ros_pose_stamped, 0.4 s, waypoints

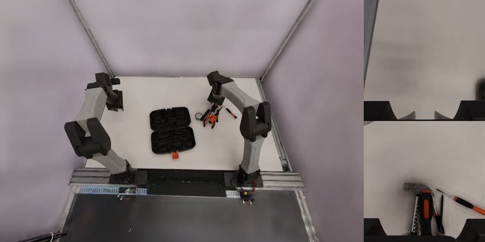R 436 -179 83, 43 -22 -87, -46 -89 0, 40. L 348 385 129, 39 6 -92, 14 -99 0, 30. Camera -123 14 843, 49 1 -87, 2 -100 0
right_pose: {position: {x: 0.4361, y: -0.1792, z: 0.0834}, orientation: {x: 0.941, y: -0.228, z: 0.244, w: 0.058}}
right_gripper: {position: 0.0403}
left_pose: {position: {x: 0.3482, y: 0.3854, z: 0.1293}, orientation: {x: -0.977, y: -0.070, z: -0.202, w: 0.014}}
left_gripper: {position: 0.0303}

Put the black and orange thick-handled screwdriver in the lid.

right_pose: {position: {x: 0.4368, y: -0.1808, z: 0.0788}, orientation: {x: 0.939, y: -0.229, z: 0.248, w: 0.063}}
left_gripper: {position: 0.0301}
